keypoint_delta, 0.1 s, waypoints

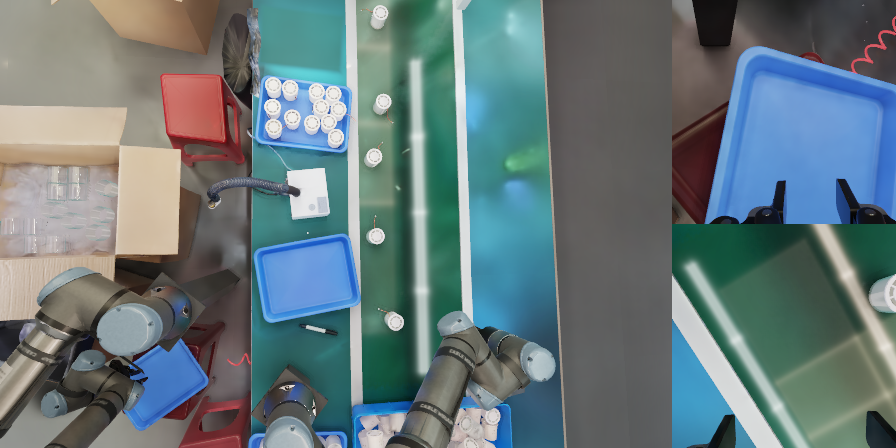R 535 1026 -258, 0 100 0, -88 0 48, 87. L -576 1394 -484, 39 91 -9, 67 -35 -66, 37. Camera 1242, 12 99 7, 99 -12 0

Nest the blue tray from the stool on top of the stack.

R501500500495500502503500497 L465546566488496469511497474
